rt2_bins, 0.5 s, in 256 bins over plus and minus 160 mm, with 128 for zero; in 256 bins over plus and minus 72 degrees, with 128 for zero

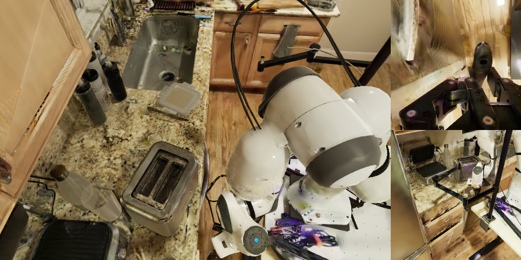R 264 159 -60, 17 -25 -95, -98 5 -19, 22. Camera 328 399 934, 13 -56 -82, -97 -23 0

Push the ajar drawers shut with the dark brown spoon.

0 144 118 116 136 112 129 255
